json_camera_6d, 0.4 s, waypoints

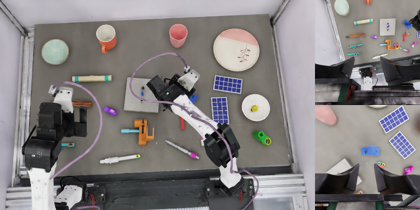R 93 -51 1397, 43 -32 84, 75 65 -13, 48. L -287 51 1117, 7 -41 91, 99 10 -4, 86. Camera 1441, 0 -26 -97
{"right": {"position": [0.093, -0.051, 1.397], "rotation": [0.503, -0.692, -0.518, 0.752, 0.646, -0.133], "gripper": 0.048}, "left": {"position": [-0.287, 0.051, 1.117], "rotation": [0.075, -0.909, -0.410, 0.995, 0.098, -0.035], "gripper": 0.086}}

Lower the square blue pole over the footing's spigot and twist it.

{"right": {"position": [0.110, -0.056, 1.409], "rotation": [0.474, -0.679, -0.561, 0.741, 0.652, -0.163], "gripper": 0.048}, "left": {"position": [-0.288, 0.051, 1.118], "rotation": [0.075, -0.907, -0.415, 0.995, 0.098, -0.035], "gripper": 0.086}}
